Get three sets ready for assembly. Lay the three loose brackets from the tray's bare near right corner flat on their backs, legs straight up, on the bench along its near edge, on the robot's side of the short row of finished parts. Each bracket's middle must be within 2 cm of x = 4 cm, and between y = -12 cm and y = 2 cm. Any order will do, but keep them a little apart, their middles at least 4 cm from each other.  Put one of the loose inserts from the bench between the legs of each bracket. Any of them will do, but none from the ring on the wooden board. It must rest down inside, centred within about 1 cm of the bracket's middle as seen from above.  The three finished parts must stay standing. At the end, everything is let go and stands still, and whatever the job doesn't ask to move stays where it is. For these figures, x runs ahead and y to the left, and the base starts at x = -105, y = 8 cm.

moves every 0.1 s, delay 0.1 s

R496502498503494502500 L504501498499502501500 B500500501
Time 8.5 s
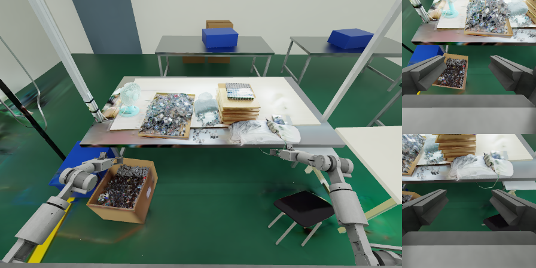C544 R610688415499569573600502499075e618638275 L379696407500567574600499501075e377640266 E500545

R493504495505488506500 L508504495498504502500
R495507492505486507494 L510504493497505502500
R494506493506485508494 L511504492497505502500
R498504496504492505495 L507503496498503501500
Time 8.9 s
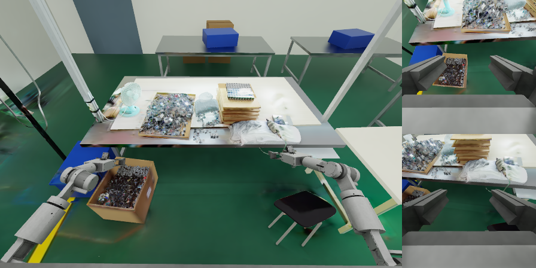C544 R606689413481563575598507519072e628637272 L383697405502569572600502495075e376639266 E500545

R499503496504493506500 L507504495498503501500
R493504494506487507500 L510504493497505502500
R499502496503492506500 L506503495498503501500e491498501
R499501497503493506496 L506503496498503501495
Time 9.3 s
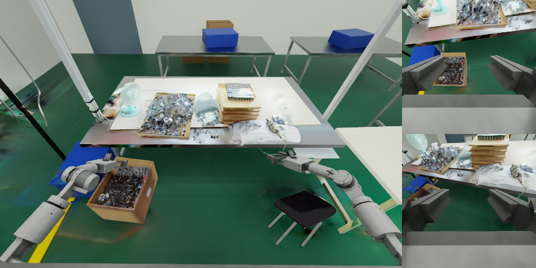C544 R604691411464555575592512536068e641634270 L387698403504572569599505489075e374639267 E500545

R493503495505487506500 L510505493497505503495
R497502498503493506500 L507503495498503502500
R496500498503492507500 L506503495498503501500
R493503495506486507500 L510504494497505502500
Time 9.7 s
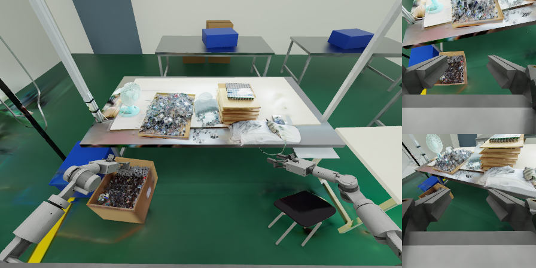C544 R601693408448548570584513553065e642633273 L390699401506574567598508483070e372638268 E500545

R496500498503492506500 L506503496498504501500
R496498500503493506494 L506503495498503501500
R493502496506487507494 L510504493497505502500
R496500498503492506500 L507503495498503501500
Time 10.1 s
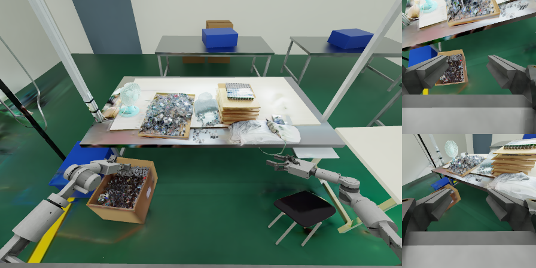C544 R597696405432539562571515568059e641631283 L394700399508577564596510475070e370638269 E500545

R496498500503492506500 L506503496499503501500
R493502496506487506500 L510505493498505503500
R495498500503492506500 L506503495498503502500
R495499502503493505496 L506503495498503501496
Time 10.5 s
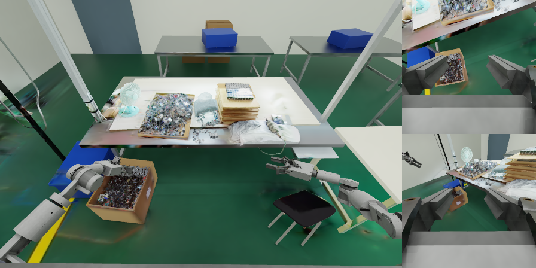C544 R595695404421531554560516579058e640625301 L397701397509578562595512470070e370639270 E500545

R496499500503493504500 L504503496498502501500
R493494499503494503500 L506505496498503501500
R496499499503493504500e499502522 L505504497498503501500e497516505
R499500502501496505500e501511517 L502502498
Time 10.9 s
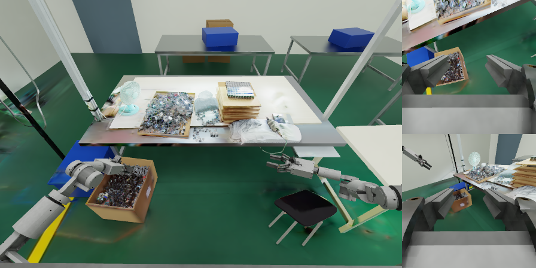C545 R593695398416527547552513584054e639621309 L398700392510580559593514466066e368641267 E500545

R496501501503494504500e500521511 L505504496499502501500
R495503499503493504500 L504505496
R493503497503493503500 L507505496498503501500
R496502499502495504500 L505504497498502501500
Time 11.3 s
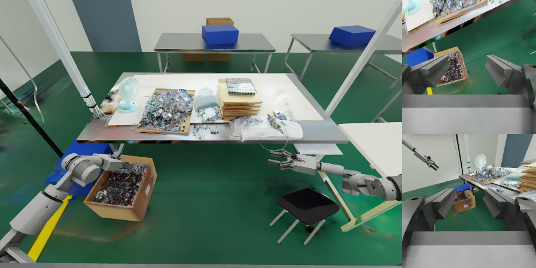C545 R592689395411522540544512589054e640620313 L401694390511581557591515462066e368644271 E500545

R499502502501496505500 L502503499
R501501503501498503500 L499503500
R496504499501497502500 L504504497499502500500
R491505495502496503500 L509505494497505502500
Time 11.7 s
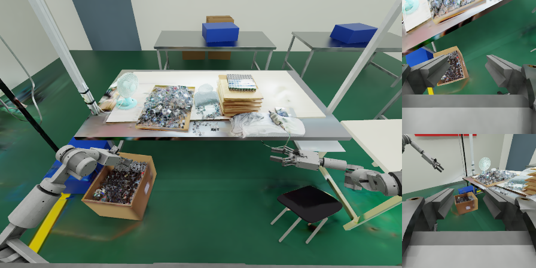C545 R593679395409519536538512592054e642615315 L404682389511582556591515460066e369640276 E500545

R493504497501497503500 L508504496498504501500
R493504496501497502500 L508504496498503501500
R491503495502496503500 L509504494497505502500
R493504496501497502500 L507504496498504502500
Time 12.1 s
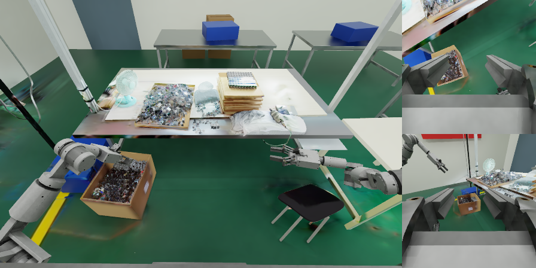C544 R589675394406515530532511594054e642615319 L407678387511584553588516455066e369639280 E500545

R493505496501497502500 L507504496498503502495
R490504495502496503500 L510504494498504502495
R493504496501497502500 L508504496498504501500
R493504496501497502500 L508504496498504501500
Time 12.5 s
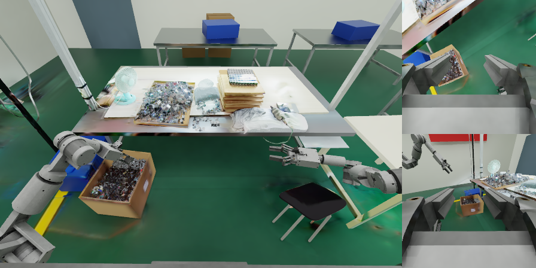C544 R586669391404513525527510596054e641612318 L411670385512586550584518449060e371635285 E500545

R491504495502496503500 L510504494498505502500
R493504496502497502500 L508505496498503502500
R493504496501497502500 L508504496498503501500
R490504494501496502500 L510503494497505502500
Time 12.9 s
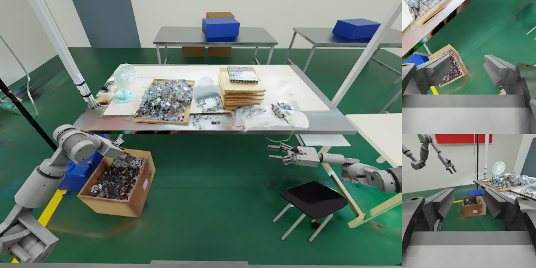C545 R586669388403511521522508597054e642614318 L415669384512587547581519444060e373637290 E500545

R492504496501498502500 L507504496498504502500
R493502497501497503500e498513502 L507503496498503501500e507510513
R491504495502495503500e499521501 L510504494497505502500e510515518
R493505496502497502500e500515500 L509504496498504501500
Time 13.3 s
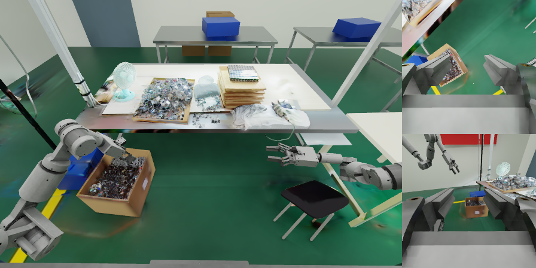C545 R580667382402509515516505599054e639614316 L417666379512590543576519438060e374635294 E500545

R493504496501497502500 L508504496498503501500
R491503494501496503500 L510504494497504502500
R493503496501497503500 L508504496498504502500
R493502495502497502500 L508503496498504502495
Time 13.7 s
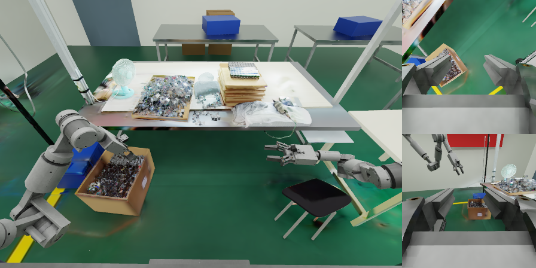C546 R575664377401505511512504599054e635616315 L419662377513591540571520433060e374634299 E500545

R490502493502495503500 L510503494497505502495
R493503495501497502500 L508504496498504501500
R493502495501497502500 L508504496498504501500
R491501492502496503500 L510504494498504502500
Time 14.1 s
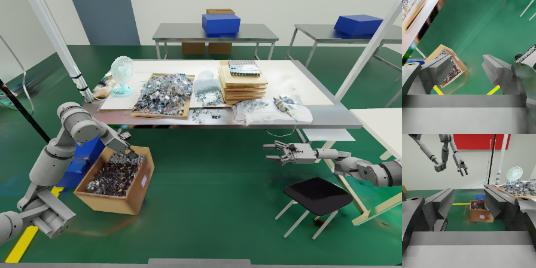C545 R573661375400503505505501600054e635615317 L423659373512592537568520429055e379632301 E500545

R493500495501497503500e496503505 L508503496498503502500e511505506
R493501495500498502500 L508504496498504502500
R491500492 L510503494497505502500
R493500494500499501500 L508503495498503501500
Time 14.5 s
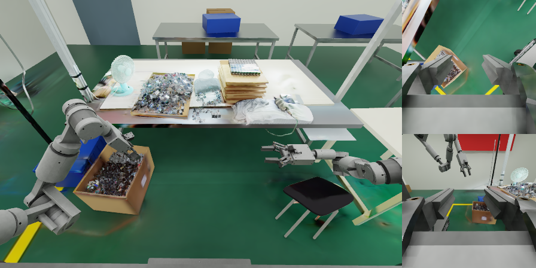C545 R572658372400502502502500600054e636613315 L429656374511594533560520423055e384628308 E500545

R493498493e508533464 L508502495498503501500e508500504
R491498491e511544453 L510503494497505502500e510501507
R493501489 L509504496498504502500
R495500491 L508503495498504502500
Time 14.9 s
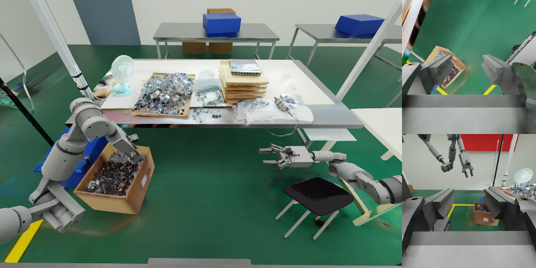C545 R569659367400502501501501600054e638622305 L433656372511595530556519419055e387627309 E500545

R493497491 L510504494497505502500
R495498492 L508503495498503501500
R495498492 L508503495498503501495
R493496491 L510504494497505502495
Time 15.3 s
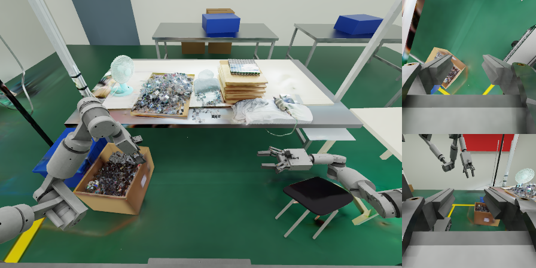C545 R566657364400502500500500600054e639626298 L436657370510596527551519416054e390626311 E500545

R495497493 L508503496497504502500
R495497493 L508503495498504502500
R494496491 L510503494497505502500
R495497492e495509487 L508503495498503501500
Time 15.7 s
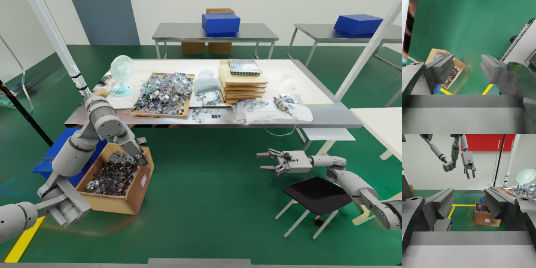C545 R563657360400502500500500600054e639630291 L440658368508597523544517412049e393625312 E500545

R495497492e494509487 L508503495498503501500
R494497491 L510504494497505502500
R496497493 L508503495498504502500
R495497493 L508503495498503502500
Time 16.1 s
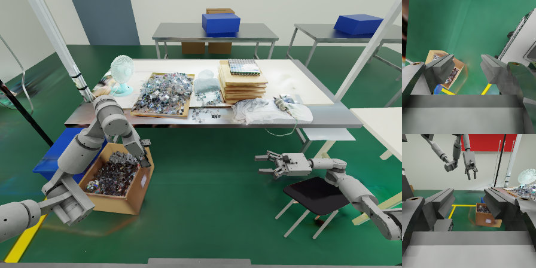C545 R561656356400502500500500600054e638633286 L443659366506598520539516409049e396624314 E500545

R494496491 L510504494497504502500
R495497493 L509503495497504501500
R495497493 L508503495498504502500
R494496491 L509504494497505502500
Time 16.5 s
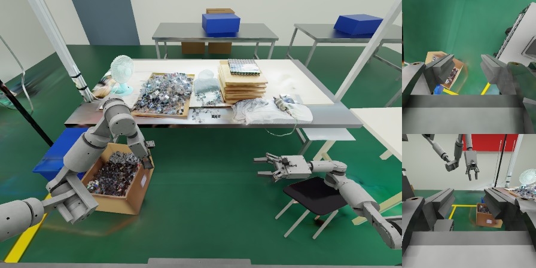C545 R559655353400502500500499600054e637635281 L446660364505598517534515407049e398623315 E500545

R496497493 L508503495498504502500
R496497493 L508503496498503502495
R494495491 L510504494497504502495
R495496493 L508503495497504501500
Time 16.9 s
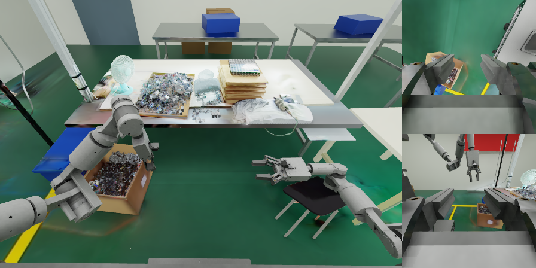C546 R556654348400502500500499600054e637637276 L450661362502599514527513404045e402621316 E500545

R496497493 L508503495498504501500
R495496491 L510503494497504502500
R496497493 L508503495498504502500e502494508
R496497493 L508503495498504502500e500493508
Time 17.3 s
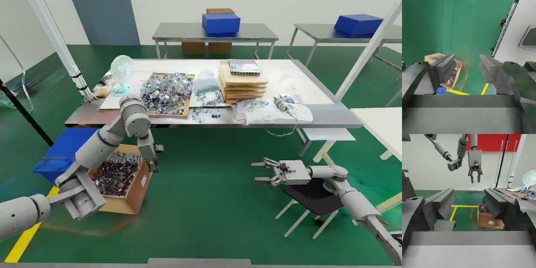C546 R553653344400502500500499600054e636638271 L454662360500599511520510403044e405619317 E500545

R494496491 L509504494497504502500
R495497493 L508503495497503502500
R496497494 L508503495498504502500
R496496493 L509503495498504502500
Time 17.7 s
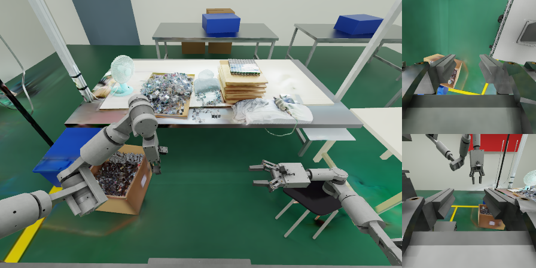C546 R551652341400502500500499600054e636639268 L456662358497600508515509402044e406617319 E500545

R496496493 L508503495498503501500
R496497494 L507503495498503501496e501494507
R496497494 L507503495497504502500e500492508
R497497495 L506503496498503502500
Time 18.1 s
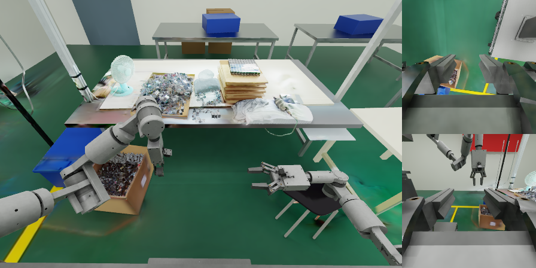C546 R549651338400501500500499600054e635640264 L460663356495600506509506401042e409615320 E500545

R497497496 L506502497498502501500
R499498498 L503502497
R499498499 L503502498499501500500
R498498498 L504503497499502500500e498496505
